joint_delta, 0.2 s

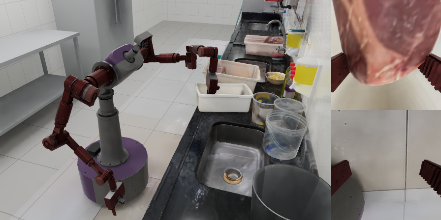R joints 117 -76 -87 -76 17 51 -8, 302 -407 -604, 12 0 -99, 2 -100 1, 92. L joints -57 96 -9 -47 -94 103 -77, 729 73 69, -2 -1 -100, 38 -93 0, 77. Base. Camera 1058 -1392 827, -34 80 -50, 92 39 0

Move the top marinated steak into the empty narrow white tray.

L502501502499501500499461 B500500500
